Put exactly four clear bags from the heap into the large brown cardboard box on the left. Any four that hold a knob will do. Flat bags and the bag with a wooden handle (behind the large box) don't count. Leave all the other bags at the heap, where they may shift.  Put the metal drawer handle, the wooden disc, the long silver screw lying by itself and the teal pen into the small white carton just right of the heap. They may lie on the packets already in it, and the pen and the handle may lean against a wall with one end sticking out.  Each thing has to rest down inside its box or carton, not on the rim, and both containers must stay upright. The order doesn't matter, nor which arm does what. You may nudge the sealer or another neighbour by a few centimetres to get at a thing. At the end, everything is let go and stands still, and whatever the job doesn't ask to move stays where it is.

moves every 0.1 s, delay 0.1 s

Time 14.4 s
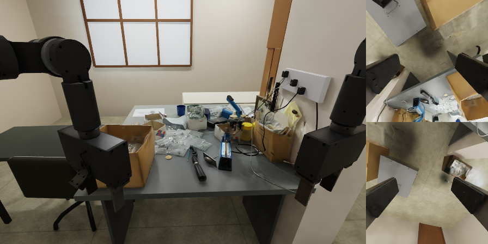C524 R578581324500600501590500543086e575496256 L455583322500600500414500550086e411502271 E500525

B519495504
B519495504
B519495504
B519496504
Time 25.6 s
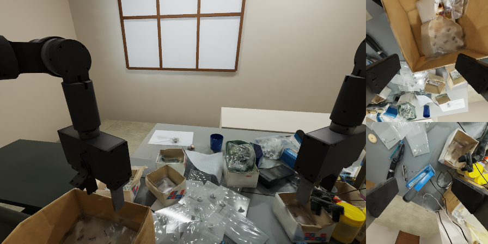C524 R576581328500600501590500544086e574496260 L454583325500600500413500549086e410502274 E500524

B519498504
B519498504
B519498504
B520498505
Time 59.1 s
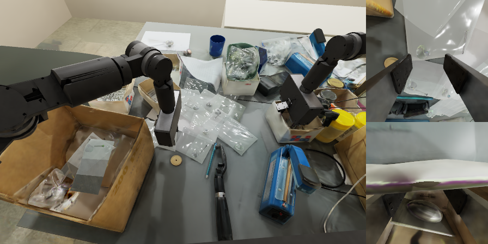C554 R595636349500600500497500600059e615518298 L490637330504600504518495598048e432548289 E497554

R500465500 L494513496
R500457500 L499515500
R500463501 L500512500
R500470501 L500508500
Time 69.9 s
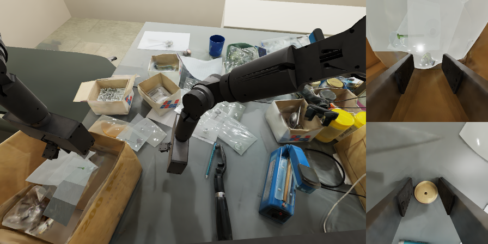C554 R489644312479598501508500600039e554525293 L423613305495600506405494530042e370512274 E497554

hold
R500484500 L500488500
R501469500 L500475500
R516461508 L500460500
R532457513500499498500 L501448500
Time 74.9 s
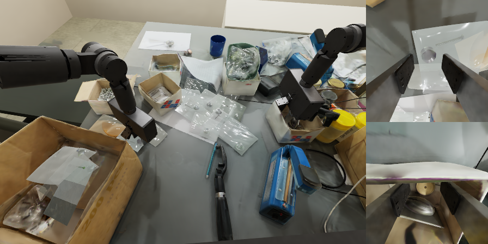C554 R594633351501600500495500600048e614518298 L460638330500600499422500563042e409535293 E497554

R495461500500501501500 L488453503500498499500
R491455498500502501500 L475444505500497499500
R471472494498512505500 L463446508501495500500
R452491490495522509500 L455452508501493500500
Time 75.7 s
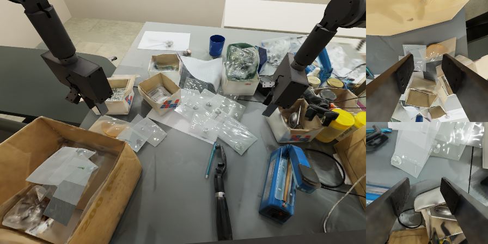C554 R567615345483598494536512593048e608510295 L433599335500600500414501551042e389516284 E497554

R444501487495523510500e484495500 L487487502
R444500487494523510500e484495500 L497497500
R445501488494523509500
R444503487494523510500
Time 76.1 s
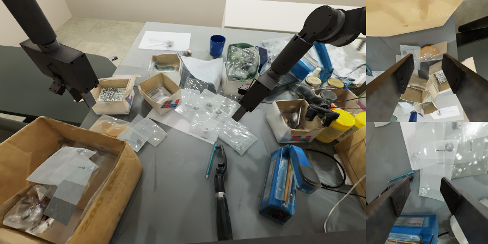C554 R543616339466594495563527572048e602509295 L428594335500600499412501548042e386514282 E497554

R444504488495523510489
R445505488495523509489
R445507487494523509500
R445508487495523510500
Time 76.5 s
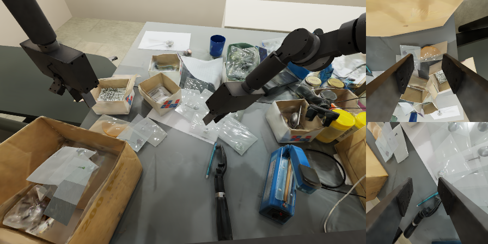C554 R518618335452588503580543543038e596510296 L428594335500600499412501548042e386514282 E497554

R446509488495523510500
R446510488494523510500
R446511487494523510500
R446511486494524509500
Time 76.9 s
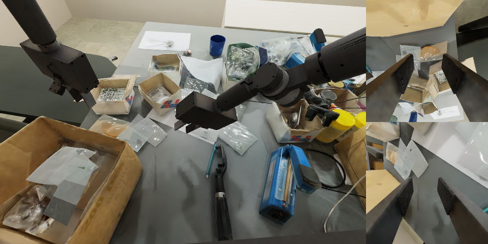C554 R494622330442580515581558509038e587516300 L428594335500600499412501548042e386514282 E497554

R445511487494524509500
R445511487495523510500
R453513487495521509500e469546508
R460516488495519508500
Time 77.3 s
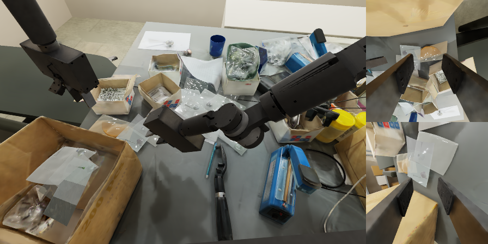C554 R471627324439573531569568475038e574530304 L428594335500600499412501548042e386514282 E497554

R476522492497510504500
R490526495
R498515499
R500504499
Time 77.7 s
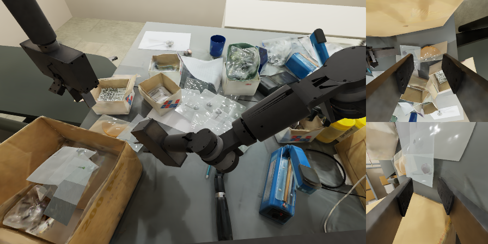C554 R462635322439571536561571464038e566544305 L428594335500600499412501548042e386514282 E497554

hold
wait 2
R497505500499500500494
R494511499499500501494
R492511500
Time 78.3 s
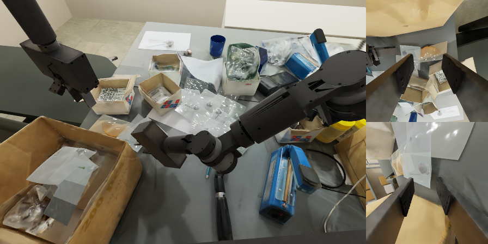C554 R461637321439571536561571464034e565546304 L428594335500600499412501548042e386514282 E497554

R491509503
R491505504
R491501505
R491500505e496508498
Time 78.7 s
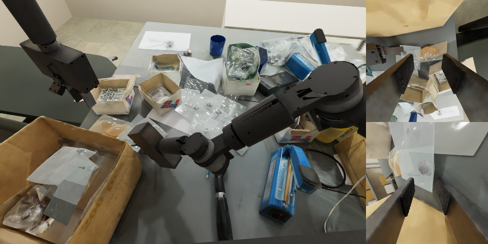C554 R457640323438570536560571464033e562550304 L428594335500600499412501548042e386514282 E497554

R492500504e497510499
R497502500500501500483
R502503498500501500483
R502499499500500500489
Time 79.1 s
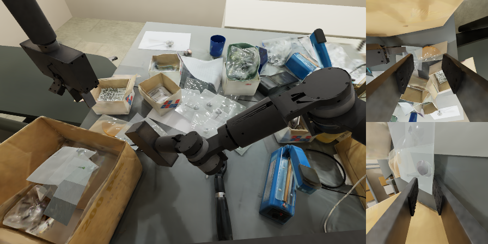C554 R456641324439570536560571464020e561553303 L428594335500600499412501548042e386514282 E497554

R501494500500500500492
R500489500500500500494e504497502
R500485500e505494502
R500479501499500500493
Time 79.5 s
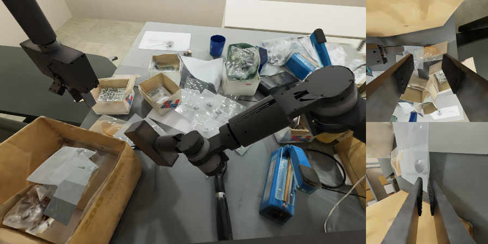C554 R456638323439570536561571464007e562551304 L428594335500600499412501548042e386514282 E497554

R500473501500500500494
R501468501
R502465499
R505463498
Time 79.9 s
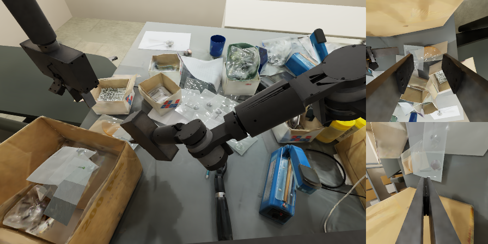C554 R456626323439571536561571464000e564541303 L428594335500600499412501548042e386514282 E497554

R507463497
R504479499
R501495501
hold
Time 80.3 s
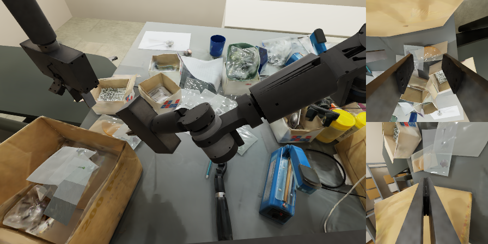C554 R457613322438570536560571464000e566530302 L428594335500600499412501548042e386514282 E497554

hold
hold
R511502499498499496518 L502507504502500500460
R522505497497498493518 L504513507504499501460
R539508496495498489506 L506522512506498501483
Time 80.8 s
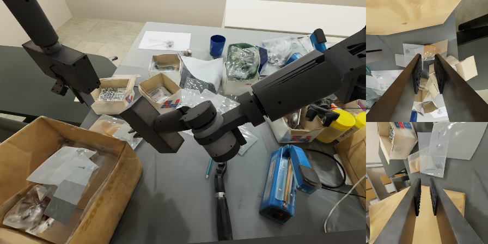C554 R461615322441573534564568464015e567528301 L428595337500600502412499548009e386515283 E497554

R553511494492496484500 L508530516507498501500
R557511495491497483500 L510534517508498502500
R558512494491498483500 L511536518509497502500
R559512492491497483500 L510536518509497502500
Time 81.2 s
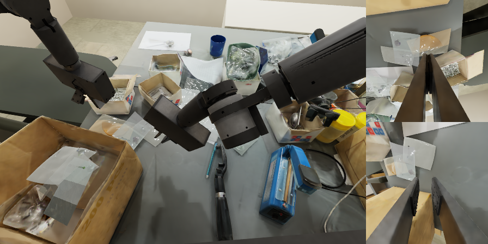C554 R484620320459589522580546463018e573518299 L432608344498599514410492543000e389517285 E497554

R559513492491497483500 L509535517509498502500
R559513493491497482500e512498502 L507530513506499501500
R559512493491496482500e507496499 L505525509503499501500
R551514494493497484500 L503523507
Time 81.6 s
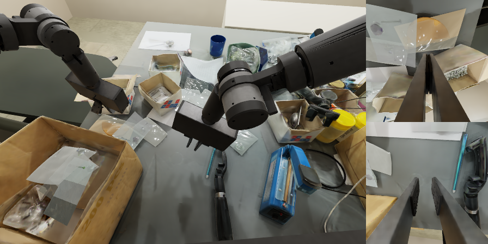C554 R510625316484598507592518465018e580519302 L436622350495597524409486539000e394522288 E497554

R545518494493497486500 L503521507
R526522496496498492500 L502519506
R509525499e495508502 L501519504
R503514499 L501510502
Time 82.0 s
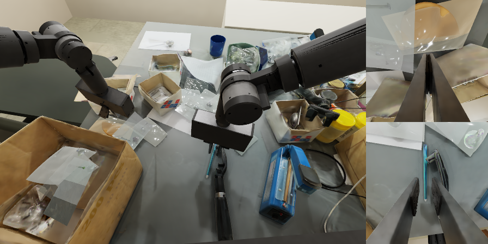C554 R525634314501600500594500466018e581522303 L437631353495597525409485538000e397527291 E497554

R501503500 L501502500
hold
hold
R496505497499500498500 L500510501
R494510495498501495500 L501519501
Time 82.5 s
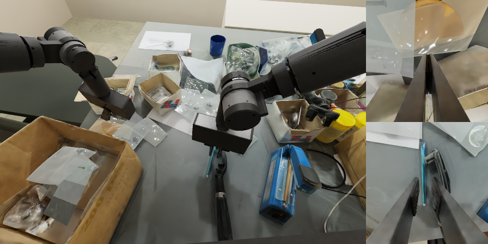C554 R526637314501600500594499467018e580523303 L437634353495597525409485539000e398530292 E497554

R496515496499500497500 L501520500
R498518498 L501519500
R500515500 L505512499
R500510500 L509506497
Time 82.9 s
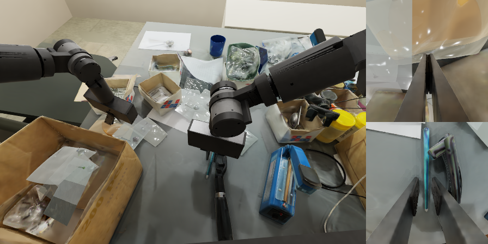C554 R524643313505600499594495467018e575527304 L438641354494597525409485539000e399534293 E497554

R500504500 L511503496
L513501496
L514500496
L513500496
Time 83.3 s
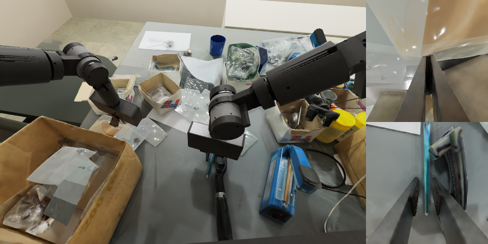C554 R524645313505600498594495467018e574529304 L442642352494597525409484539000e403535293 E497554

Re503505503 L513500496
Re504506503 L514500496
L514500496
L513500496
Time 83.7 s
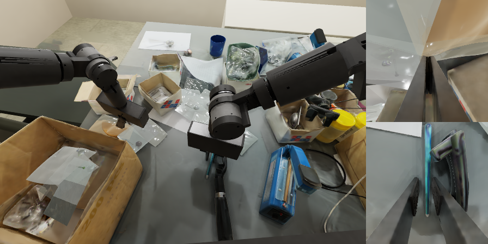C554 R524645313505600499594495466018e575530305 L448642351494597525409484539000e407535293 E497554

R500500500500500500482 L507500498
R500500500500500500482 L502500499
R500500500500501500495
hold
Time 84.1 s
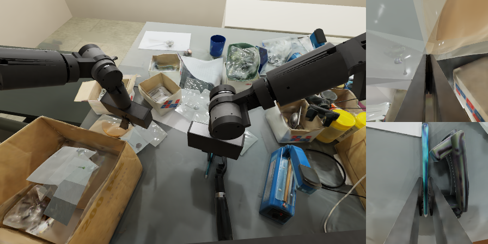C554 R524645313505600499594495466006e575530305 L451642350494597525409484539000e410535293 E497554

hold
hold
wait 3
R495498501 L505499504506500499500
R490496502 L510498508512499497500
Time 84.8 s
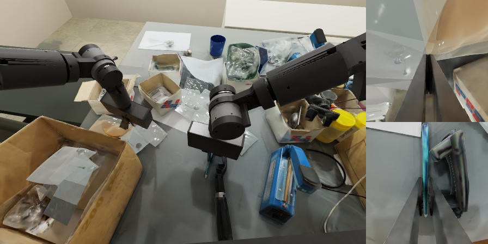C554 R524645313505600499594495466006e575530305 L451643350495596527409485538000e410535293 E497554

R492484501 L514498511510500498500
R496474500 L516498511506501500500
R507461505501500498496 L520499507
R518451509502501497496 L523500504
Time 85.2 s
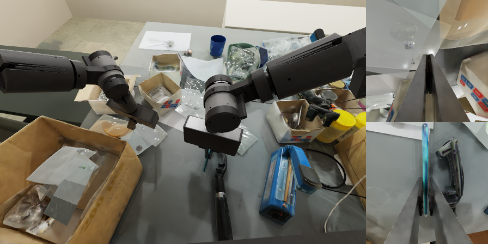C554 R522636314505600499594495466006e575526303 L458642354497592538408482535000e415533292 E497554

R535460518504504494496 L524501499
R548472525506506491496e515470487 L524501496
R552477526506507491496e514472486 L523501493
R553478525506507491496 L522501490
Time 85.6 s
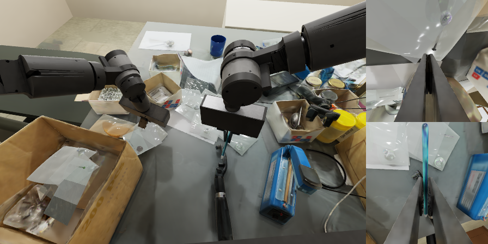C554 R538621322516599505590488459006e582514299 L468642354496592539408482535000e423536291 E497554

R554480525506506491496 L521500487
R554482526506506491496 L520500485e509504497
R555485527506506490496 L518500484e507504498
R555487527506506490496 L516500484
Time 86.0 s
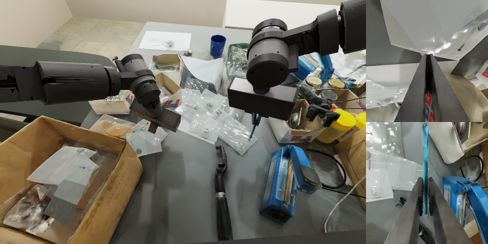C554 R561613332530595511584479449006e590508296 L477641349497592539408482535000e428537289 E497554

R556491526506506491496 L508500491
R556493526506506491496 L502500498
R555496526505506491496e506500499
R555498525505506491496e504502501
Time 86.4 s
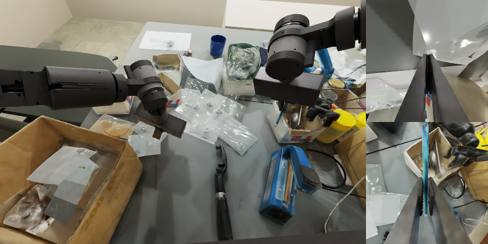C554 R586609344545588515575472440006e595507295 L480643344497593538408482536000e430538288 E497554

R543499520505505493496 Le494506503
R531500515503503495496 Le493507504
R516500507501501497496
R504500501
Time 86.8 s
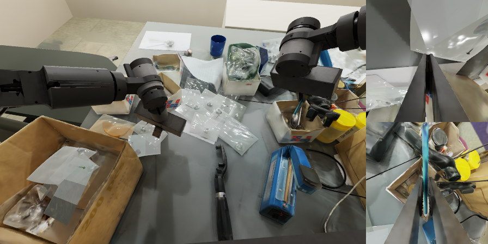C554 R603608352554582518568470433006e597508295 L480642345497592539408482536000e429539289 E497554

hold
hold
hold
hold
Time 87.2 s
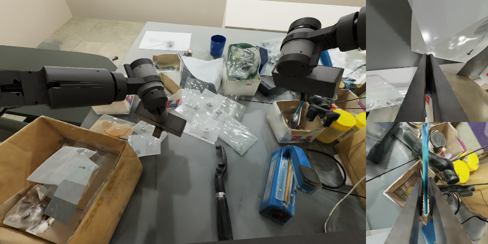C554 R604608352554582517568469433006e597508295 L480642345497592539409482536000e429539289 E497554

hold
hold
R500512499501501501496 L497484500
R500525499 L495468499
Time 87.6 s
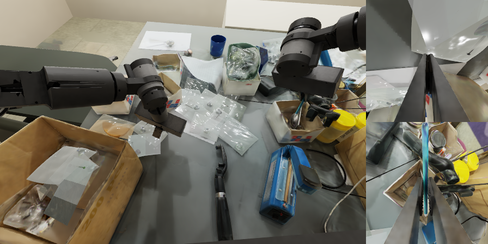C554 R603609352554582518568470433006e597509296 L480641344497592538409482536000e428538289 E497554

R500533499 L481471492491495499500
R500536500 L468480483482491499500
R500530500 L460491477478489499500
R500524499 L456500473475488499500
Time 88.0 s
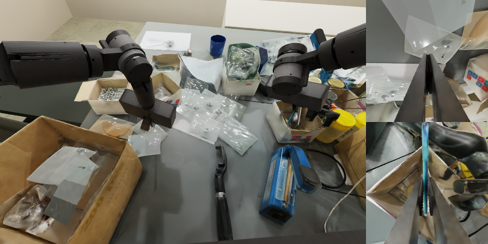C554 R603623352554582517568470433006e595515300 L470630340495598521405488530000e419534291 E497554

R500516500 L455502472474487499500
R500508501 L456502471474487499500
R500503500500500500514 L463505476478489499500
R500501499500500500509 L470509481481490499500
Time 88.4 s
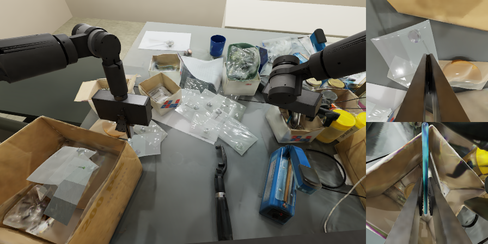C554 R603629352554582518568470433010e594519302 L451631328496598482401498515000e409541294 E497554

L483518488489495500500
L494527494
L503524497
L509519497
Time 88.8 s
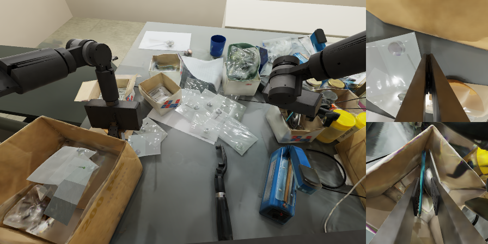C554 R603629352554582518568470433015e594519302 L444639324498595469400500508000e408550295 E497554

R495492499 L516510495
R490485497 L520502494
R483474495 L522500494
R478465493 L522500494
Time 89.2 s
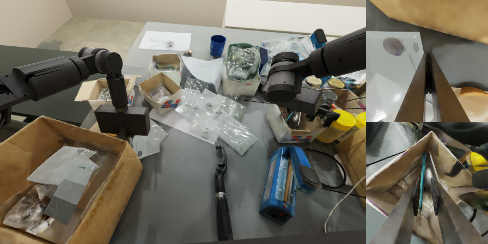C554 R601624351554582518567470432015e593516300 L451643322498595469400500508000e413553294 E497554

R475460492500500500540 L522500494
R475458492500500500540 L522500494
R480464494501500500521e488480485 L521501494
R485472495501500500506e489484487 L521500494
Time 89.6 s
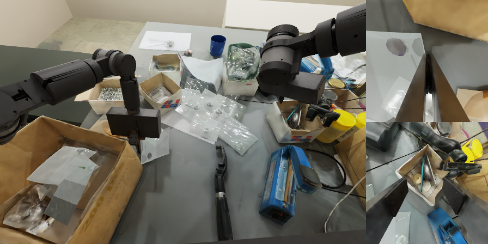C554 R590608347554582518568470433057e589508295 L461642320498595469400500508000e420555293 E497554

R492486497 L512500496
R498497500 L503501499
hold
Le497495501
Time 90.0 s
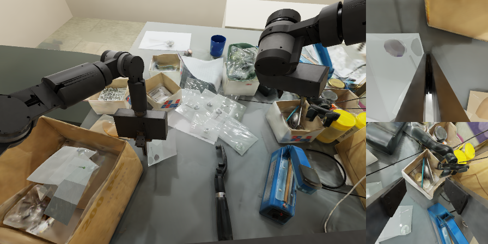C554 R587602347554582519568471432060e587504292 L465643318498595468400500508000e425556292 E497554

Le496495501
hold
hold
hold
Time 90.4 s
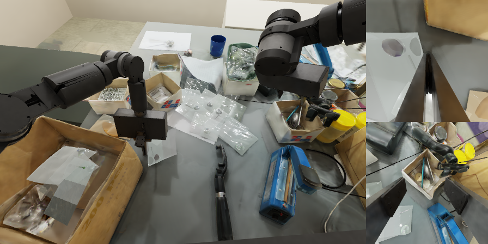C554 R587602347554582519568471433060e586504292 L465643318497595469400500508000e425556292 E497554

hold
hold
hold
L508500498502498499500e498493501
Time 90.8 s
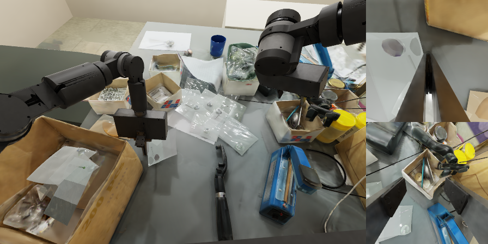C554 R587602347554582519568471433060e586504292 L465643318497595469400500508000e425555292 E497554

L517500497504497499500e500491500
L519499498504498500500
L520500497504497500500
L520500496504497500500
